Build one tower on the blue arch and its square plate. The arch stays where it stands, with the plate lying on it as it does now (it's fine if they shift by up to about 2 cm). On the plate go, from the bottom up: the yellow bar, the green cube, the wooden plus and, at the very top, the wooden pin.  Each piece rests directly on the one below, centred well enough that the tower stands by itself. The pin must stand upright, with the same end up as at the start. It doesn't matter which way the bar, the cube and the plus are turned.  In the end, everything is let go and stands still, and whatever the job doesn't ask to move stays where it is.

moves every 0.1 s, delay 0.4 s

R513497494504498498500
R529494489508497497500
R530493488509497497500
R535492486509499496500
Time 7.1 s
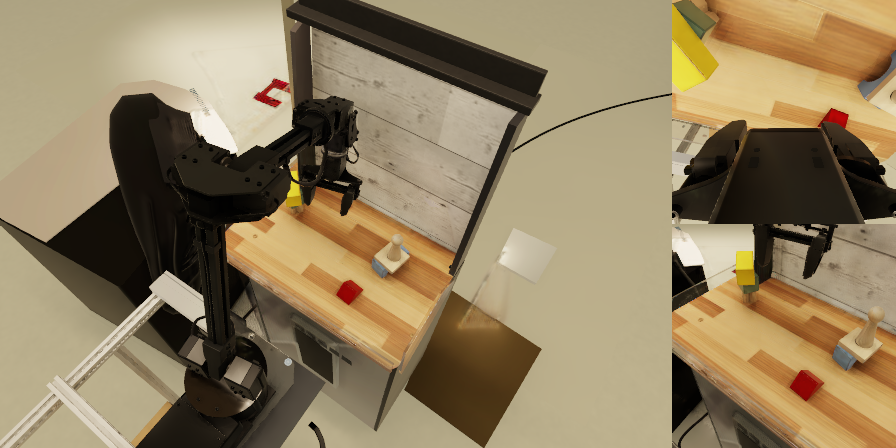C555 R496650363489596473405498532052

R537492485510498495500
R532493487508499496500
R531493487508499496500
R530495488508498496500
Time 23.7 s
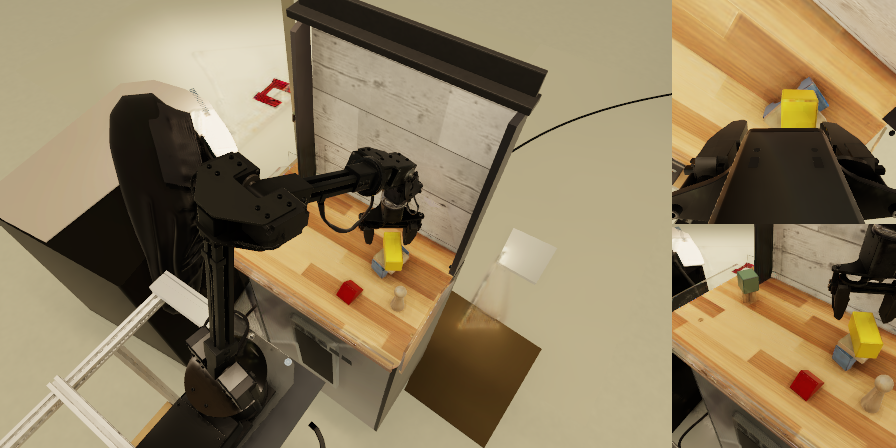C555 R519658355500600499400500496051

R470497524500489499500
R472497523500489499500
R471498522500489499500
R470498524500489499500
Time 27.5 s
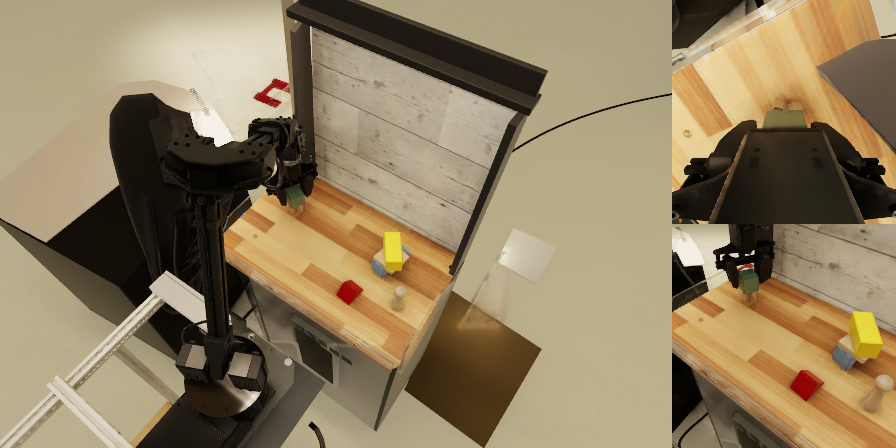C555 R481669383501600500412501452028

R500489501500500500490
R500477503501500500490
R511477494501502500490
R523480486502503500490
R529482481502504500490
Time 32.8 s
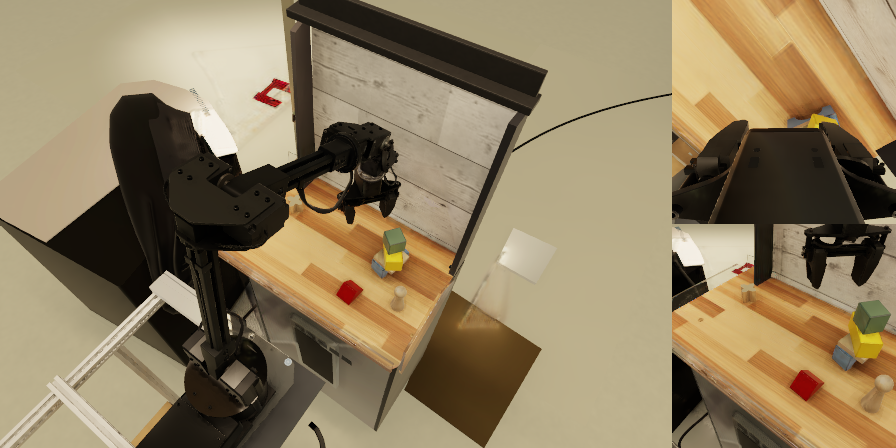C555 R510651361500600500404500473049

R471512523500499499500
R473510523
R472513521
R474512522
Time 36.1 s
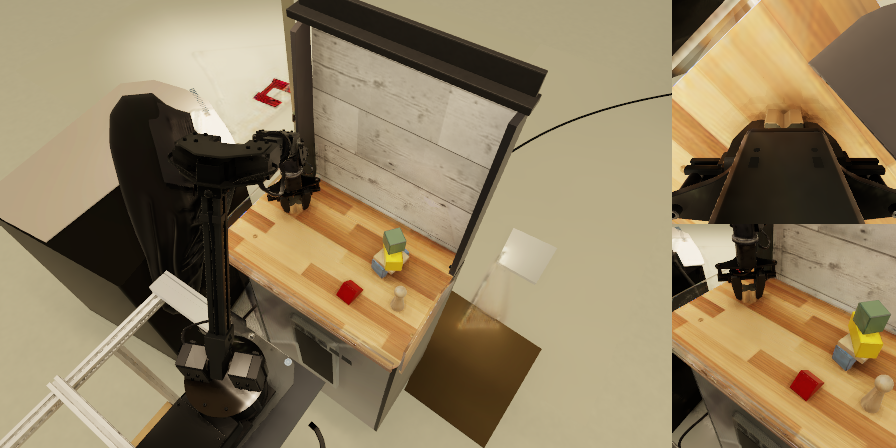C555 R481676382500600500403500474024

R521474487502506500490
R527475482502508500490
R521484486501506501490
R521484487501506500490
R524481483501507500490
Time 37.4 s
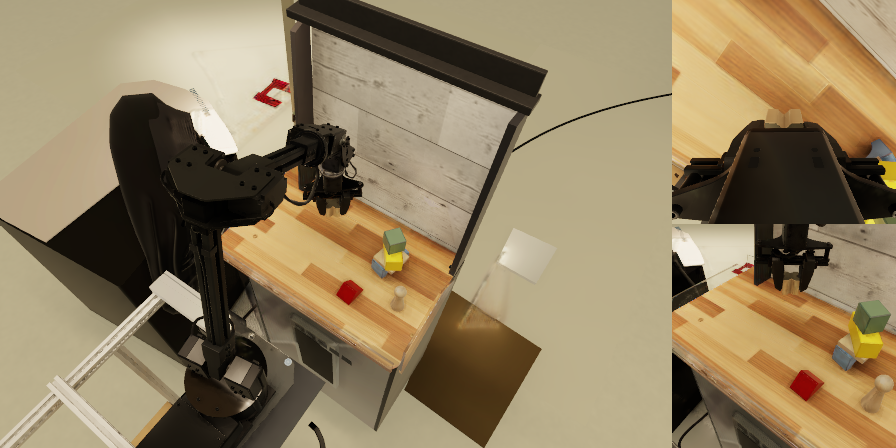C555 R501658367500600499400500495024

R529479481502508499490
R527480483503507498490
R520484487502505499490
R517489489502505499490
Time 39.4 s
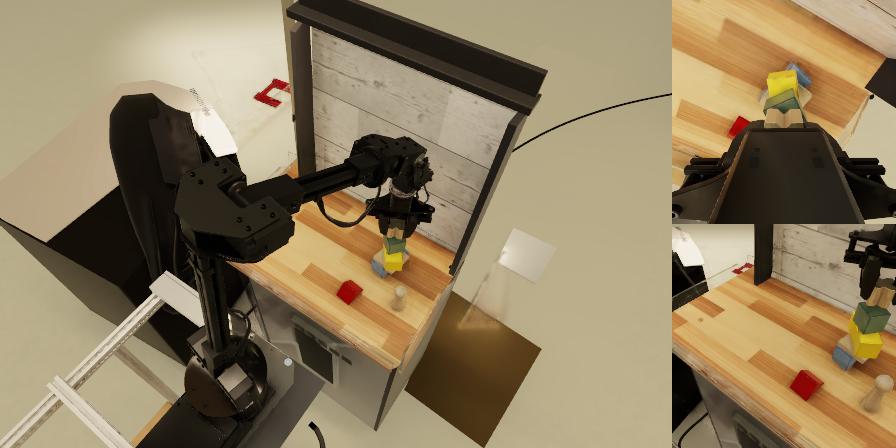C555 R524649350501600499401501516024

hold
hold
R500505500
R499510500
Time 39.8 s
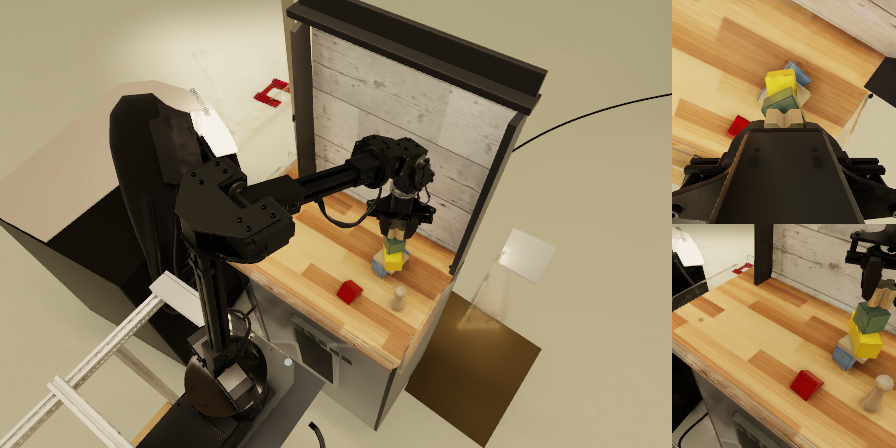C555 R524649350501600499401501516024

R499509499500501500514
R499504499499501501513
R499500500500501500511
hold
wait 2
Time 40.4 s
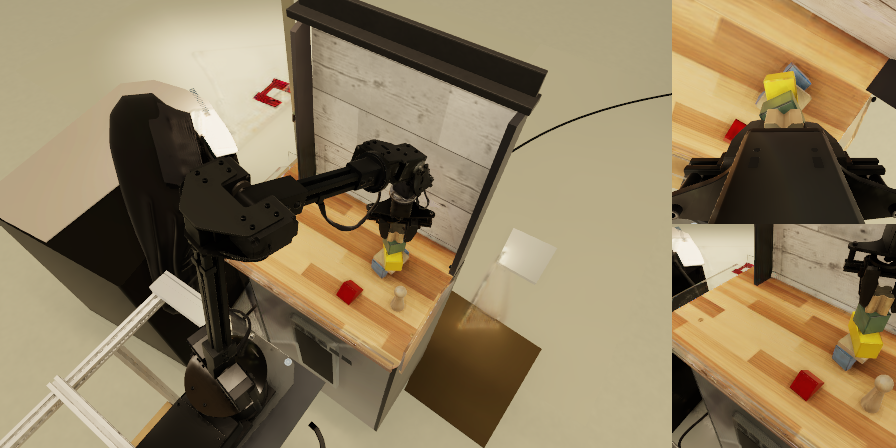C555 R524652350501600500401501516035

R500482500500500500507
R502464501500501498507
R503472486501500498505
R506483473503500497500
R506493467
R504507468
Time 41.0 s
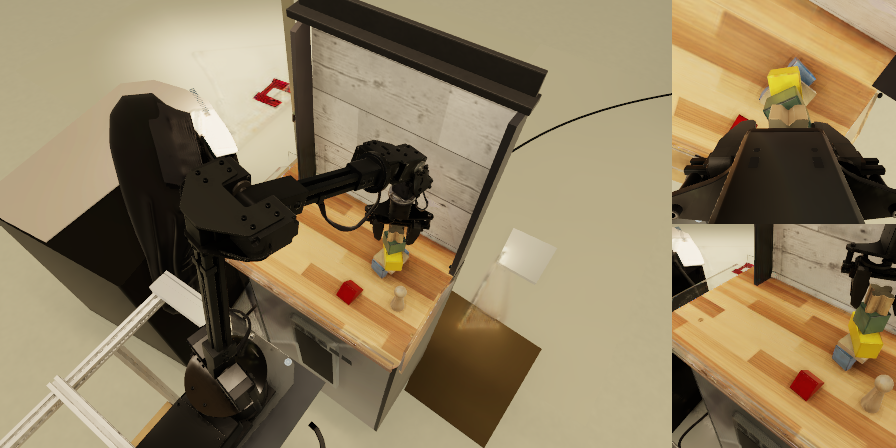C555 R523649349497600496401498516041

R504515473
R503518476
R503510485
R501510492
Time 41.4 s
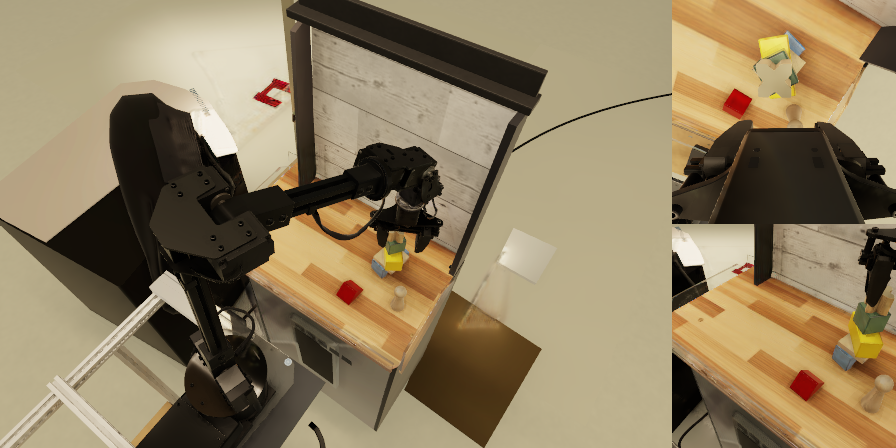C555 R525647338500600499401500516043

R501512497
R499513497500499501500
R500511498
R499512498
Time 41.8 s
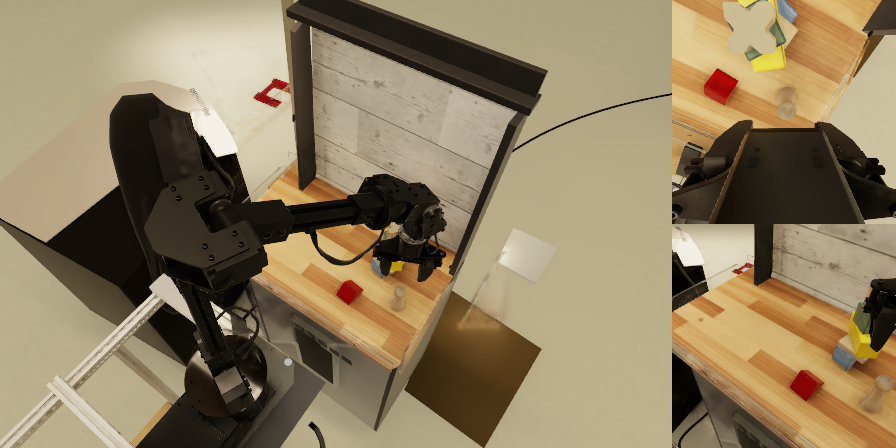C555 R526652333501600500401501517043

R500510498
R499509498
R500508499
R500508499
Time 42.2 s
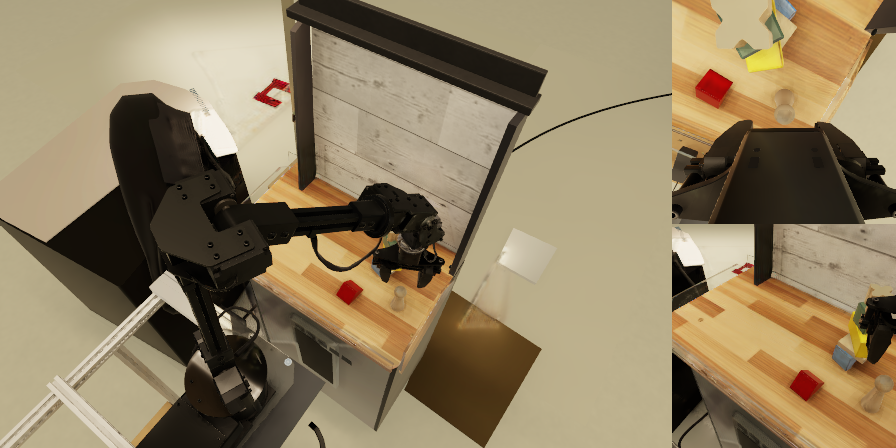C555 R526657332501600500401501516043

R500506499
R500504500
R500501500
hold
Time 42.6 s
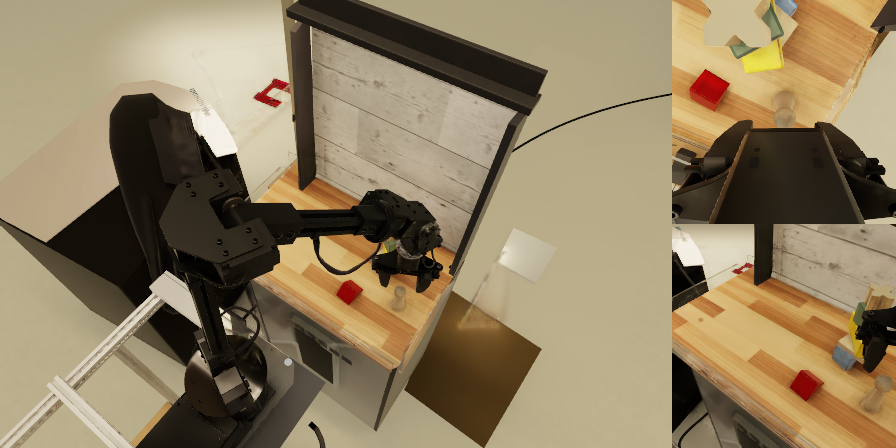C555 R526659332501600500401501516043

hold
hold
R499510502
R498520503499499500500
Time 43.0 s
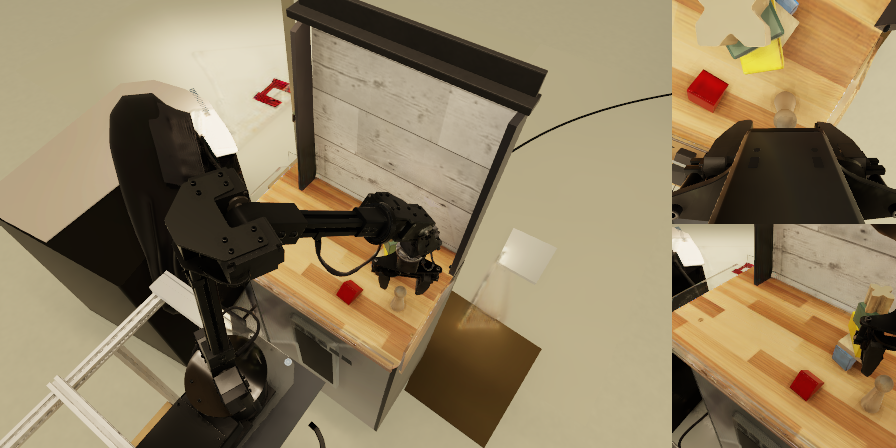C555 R526660332500600500401500516043

R497520502
R497515500
R499507501500499500460
R499503501500499500460
R500501501500500500471
R499500501500500501482
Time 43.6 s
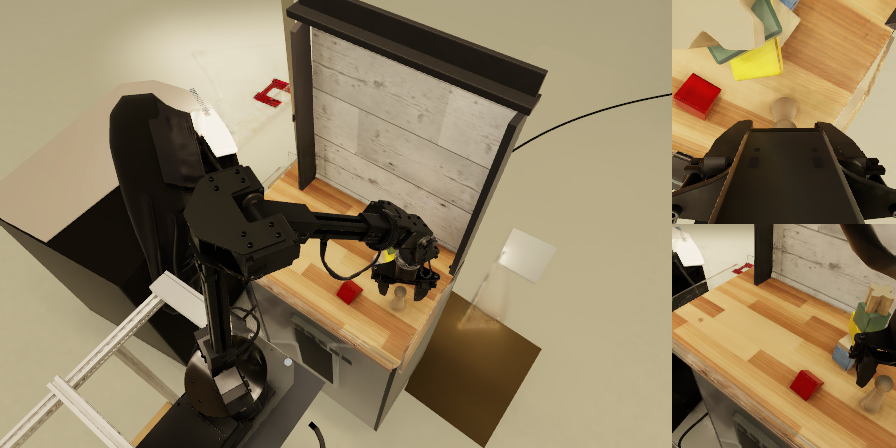C555 R526666332501600500401501516043

R499500501500500501482
R499501501500500500482
R502486500
R505471499500501499490
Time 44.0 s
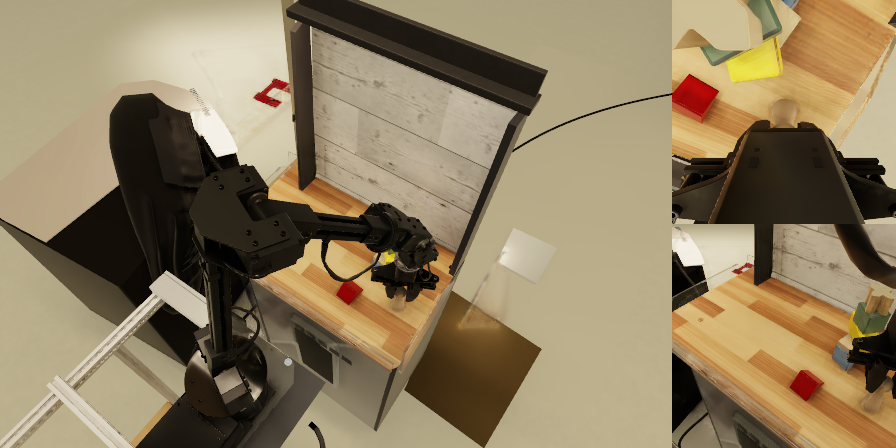C555 R526667332501600500401501516018

R504459501
R504449507501500495490
R503448510501499496490
R502449512502500496490
R501452518501500496490
R500454522501499497490
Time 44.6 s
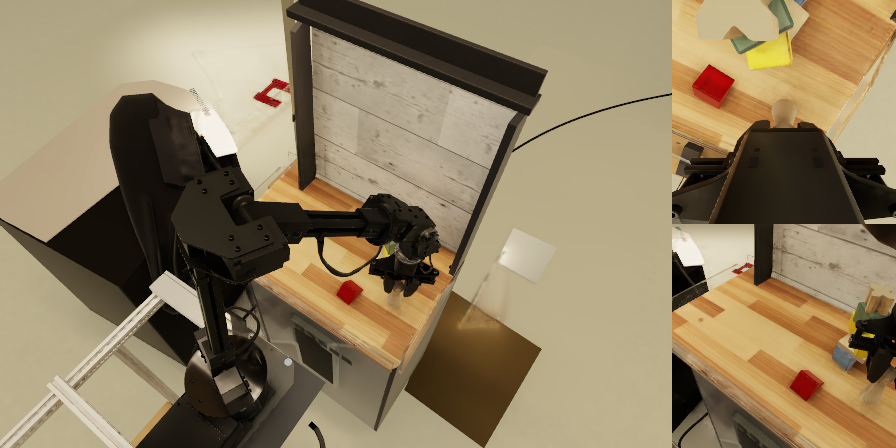C555 R524657331497600498401497517018

R500464527501498497490
R499475526
R498483523499499499490
R499490514
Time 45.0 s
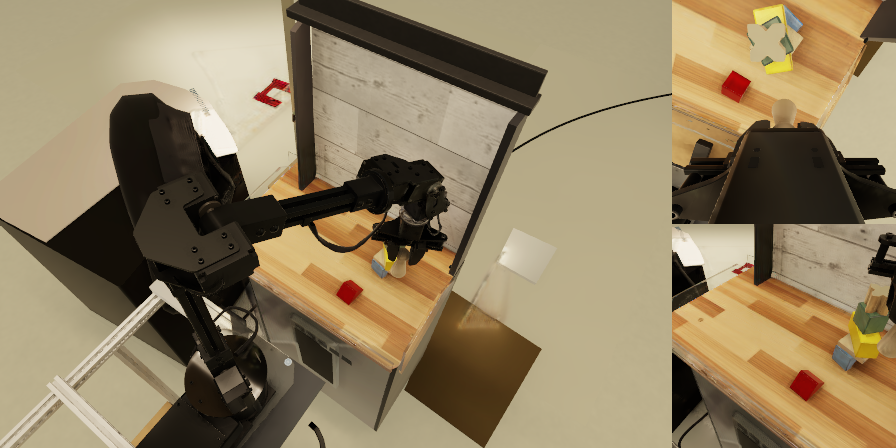C555 R524640338497600499401497517018

R500497512
R500499512
R500498513
R500498510
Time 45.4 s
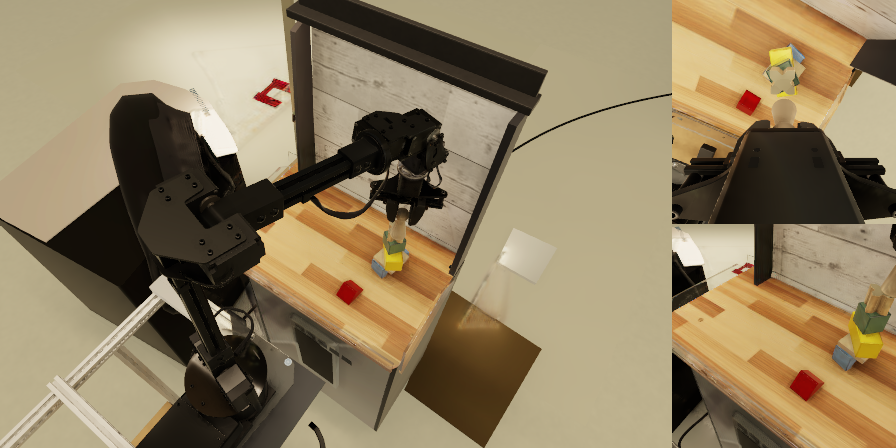C555 R524632346499600500401498516018

R501498506
R501501501
R502503500
R501504499
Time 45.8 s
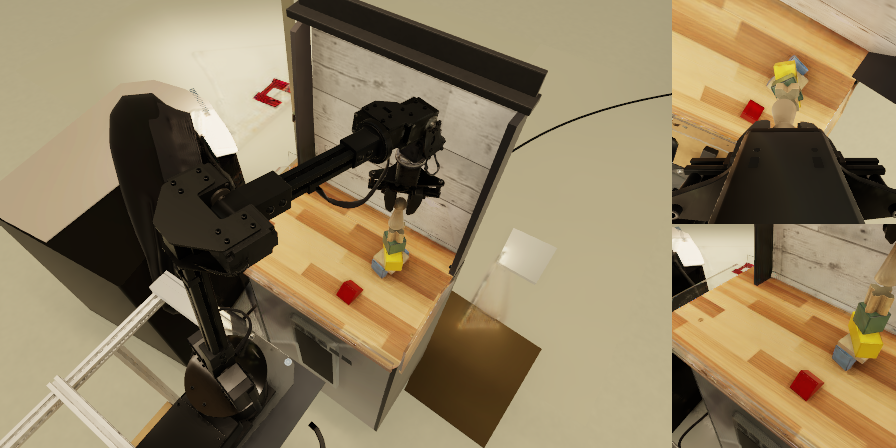C555 R523633350498600500401498516018

R501505499
R501504499
R501502499
hold
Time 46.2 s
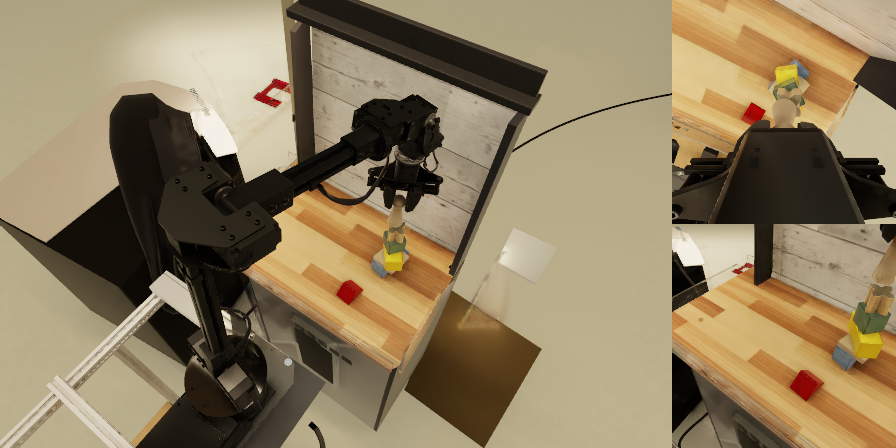C555 R524633351499600500401499516018

hold
hold
R501505499
R501510499
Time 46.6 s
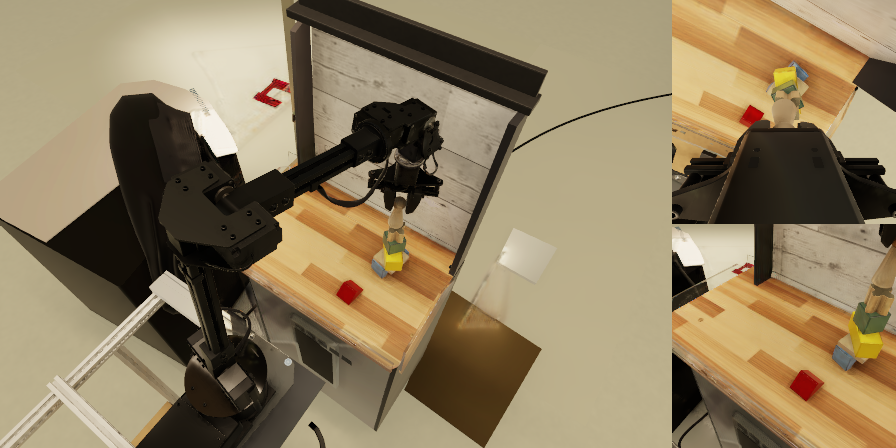C555 R524634351499600500401499516018

R500508499499501500514
R500503499499501499513
R500501500500500499511
R500500500
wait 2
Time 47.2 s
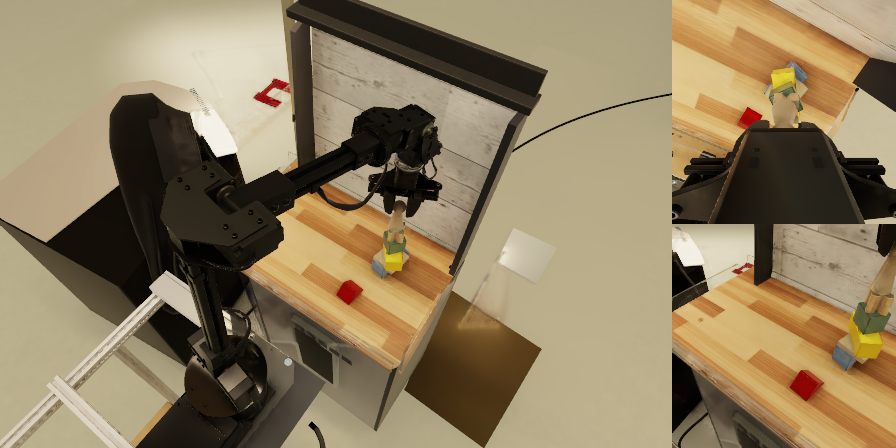C555 R524637351500600500401500517029

hold
R502483498500500499521
R503466497501501499521
R500455493502501498512
R496451489502499497500
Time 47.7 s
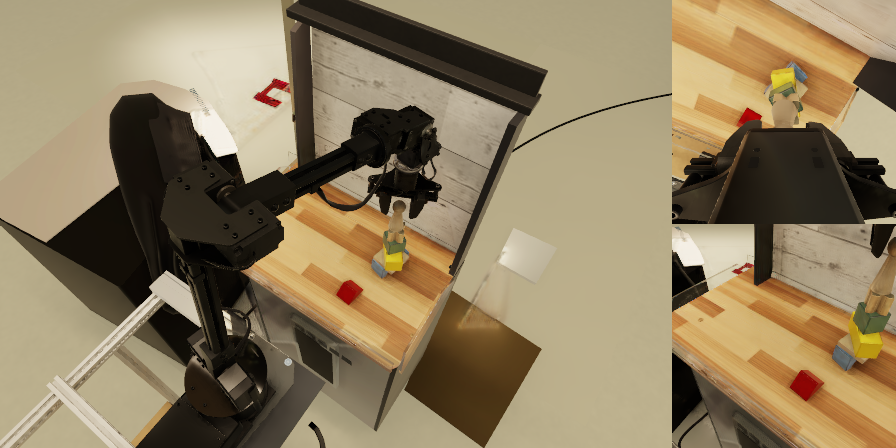C555 R524637351500600500401500517030

R496467492502499498500
R501484497502500498500
R502494498
R502495498
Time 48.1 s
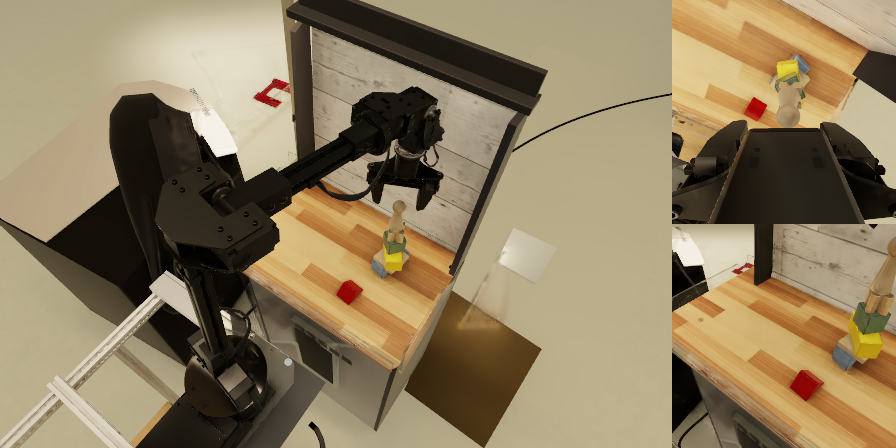C555 R522626349498600498401498516051

R502495498
R502496498
R501497499
R501497499
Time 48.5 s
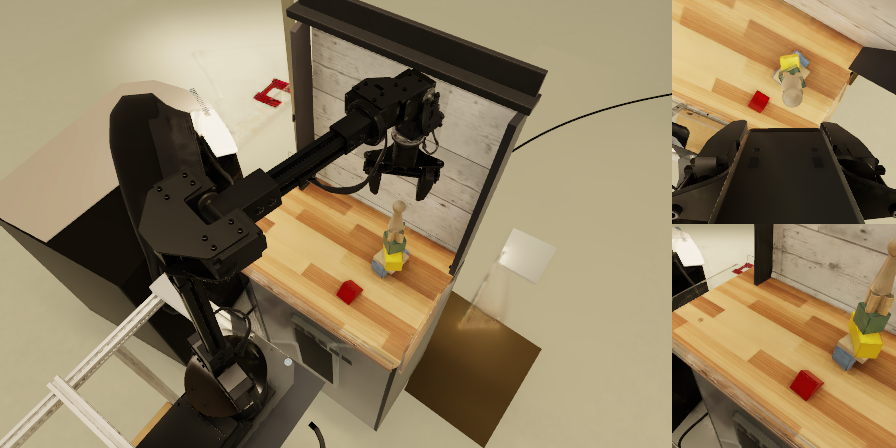C555 R521623349499600499401499516051

hold
hold
hold
hold
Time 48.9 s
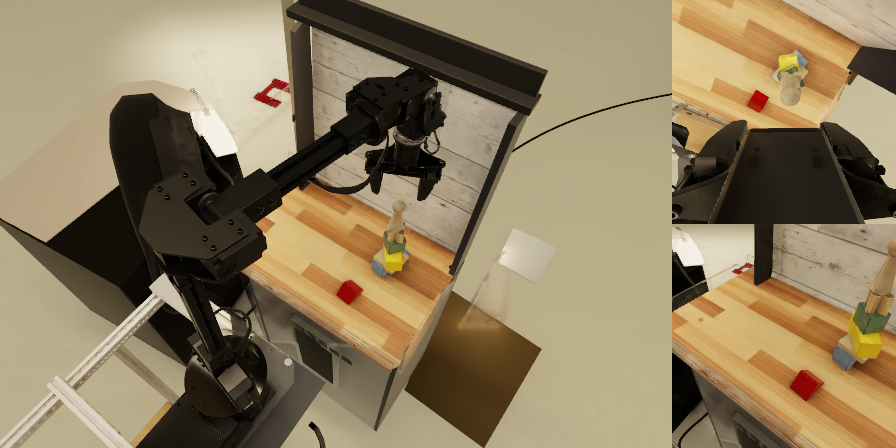C555 R522622348499600499401499516051

hold
hold
hold
hold
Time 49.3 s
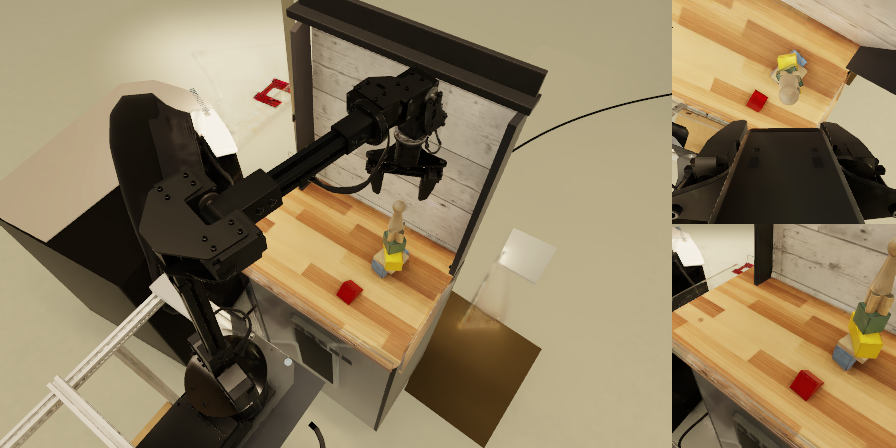C555 R522622348499600499401500517051

hold
hold
hold
hold
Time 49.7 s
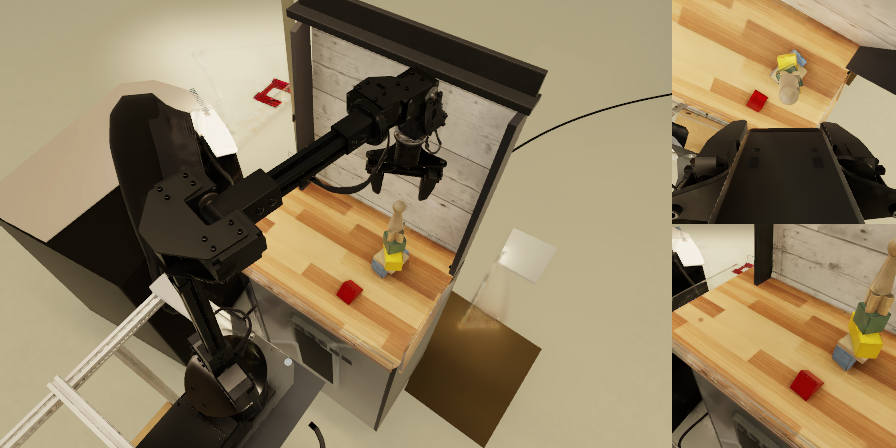C555 R522622348500600500401500517051

hold
hold
hold
hold
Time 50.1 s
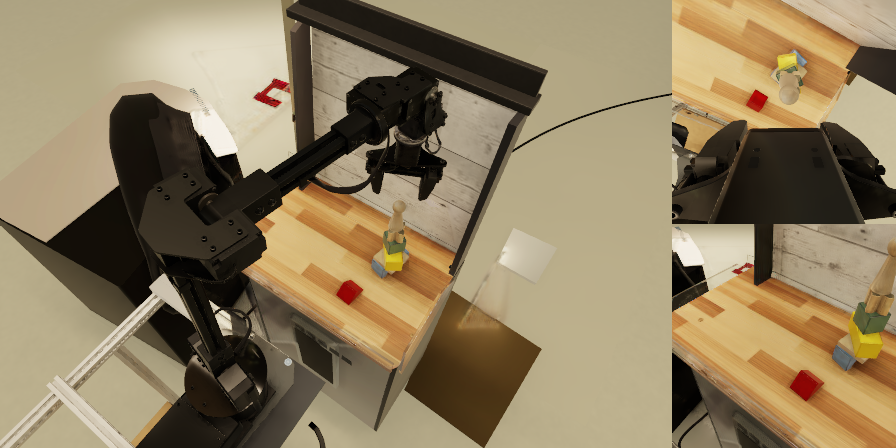C555 R522622348500600499401500516051

done
